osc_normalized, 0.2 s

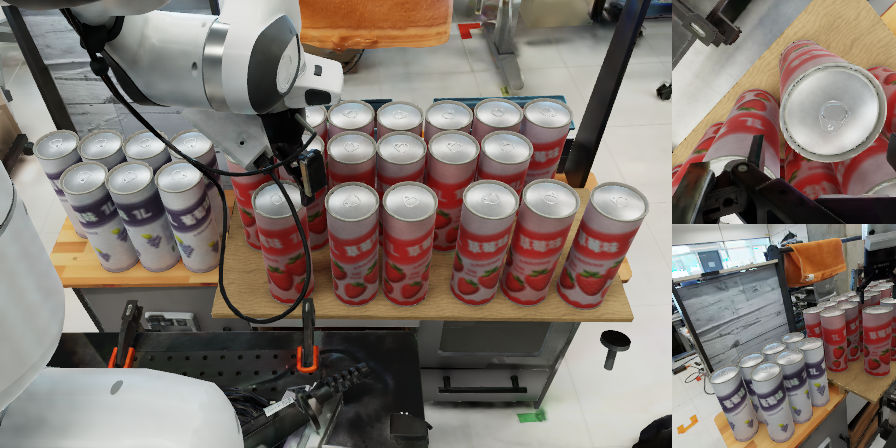R 484 -83 293, 1 -1 -100, 69 72 0, 88. Camera -131 -209 908, 66 6 -75, 5 -100 -4

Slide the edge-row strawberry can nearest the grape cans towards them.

[-0.009, 0.030, -0.003, 0.010, 0.006, 0.005, -1.00]
